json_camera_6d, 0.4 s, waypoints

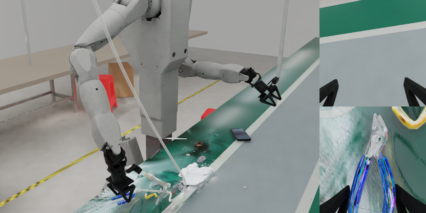R -149 372 1457, 13 88 45, 69 25 -68, 59. L 653 -29 1975, 70 70 -17, -58 41 -70, 89. Base. Camera 879, 0 -94 -34
{"right": {"position": [-0.149, 0.372, 1.457], "rotation": [0.714, -0.399, 0.576, 0.688, 0.246, -0.683], "gripper": 0.059}, "left": {"position": [0.653, -0.029, 1.975], "rotation": [0.421, -0.583, -0.694, -0.583, 0.413, -0.700], "gripper": 0.089}, "base": [0.000, 0.000, 0.000]}

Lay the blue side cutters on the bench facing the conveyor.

{"right": {"position": [-0.145, 0.340, 1.448], "rotation": [0.712, -0.394, 0.581, 0.690, 0.239, -0.683], "gripper": 0.018}, "left": {"position": [0.652, -0.029, 1.975], "rotation": [0.421, -0.583, -0.694, -0.583, 0.413, -0.700], "gripper": 0.089}, "base": [0.000, 0.000, 0.000]}
